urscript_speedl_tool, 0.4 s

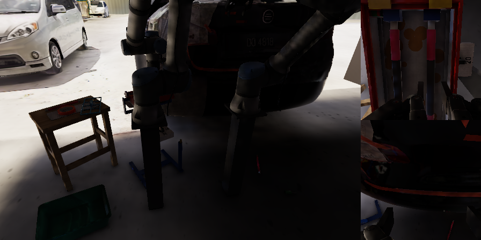R 321 65 1361, -8 87 48, 98 -1 19, 88. L -153 452 1187, 0 100 0, 56 0 -83, 24. Camera 1096, 0 49 87, 100 0 0

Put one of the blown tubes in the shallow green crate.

speedl(in_tool([0.000, 0.000, 0.000, 0.00, 0.00, 0.00]), a=5) # right
rq_move(0) # right
speedl(in_tool([0.000, 0.001, 0.060, -0.03, 0.00, 0.00]), a=5) # left
rq_move(186) # left
